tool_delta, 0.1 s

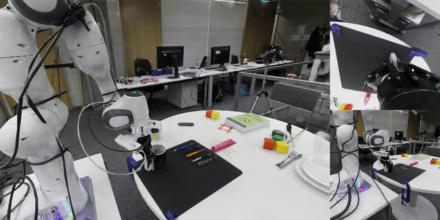R -99 506 641, 7 99 8, -75 0 66, 18. Camera 578, -1 36 93, 100 3 0

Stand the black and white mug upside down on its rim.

R500502496500503499482
